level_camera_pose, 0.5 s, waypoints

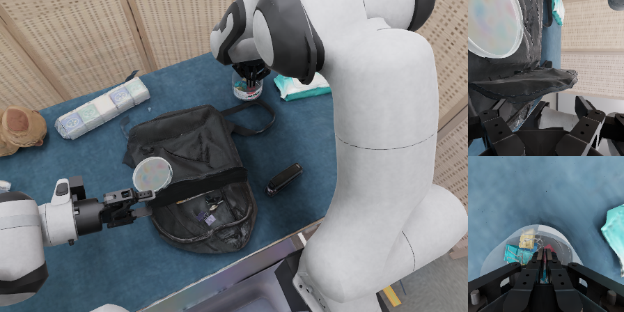R 49 772 697, 1 100 0, 97 -1 -24, 4. L -205 669 234, 89 32 33, 30 -95 12, 79. Camera 805, -1 88 47, 100 1 0
R512693424501600500597499476004 L449667309589532533530405512079

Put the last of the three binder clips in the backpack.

R511694422500600500600500506018
